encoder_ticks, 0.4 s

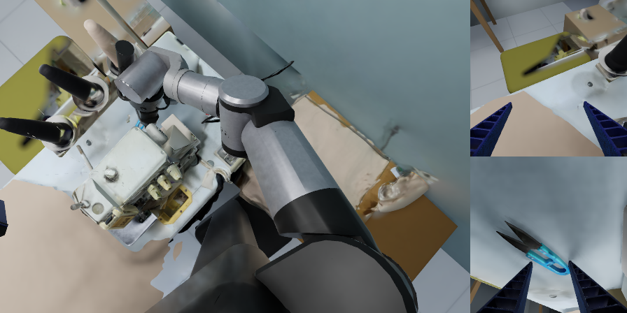R joints -60 -25 51 -46 -77 55 34, 480 -60 13, 12 34 -93, -97 26 -3, 54. L joints -3 29 24 -126 46 74 103, 437 331 230, 78 -19 -60, -26 -97 -3, 103. Camera 169 -201 727, 2 -4 -100, -60 -80 2
1366,1765,2625,1526,1170,2676,2436,54,2015,2383,2321,620,2575,2894,3215,103

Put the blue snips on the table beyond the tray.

1366,1765,2625,1527,1170,2676,2435,14,2015,2383,2321,620,2575,2894,3215,103
